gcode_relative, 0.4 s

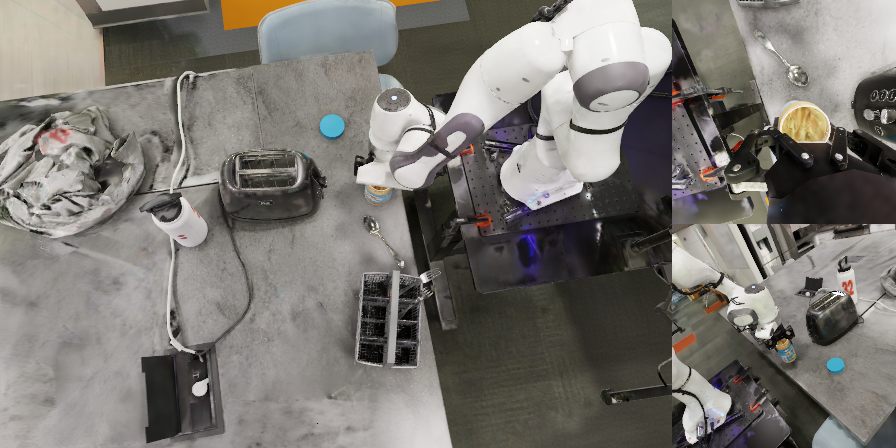R 406 -37 92, 5 19 -98, 95 -32 -1, 75. Camera 602 407 1423, -5 -26 -97, -98 17 0

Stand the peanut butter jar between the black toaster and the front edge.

G91 G1 X0.2 Y0.6 Z-10.4 A-0.1 B0.0 C0.0 S35.2
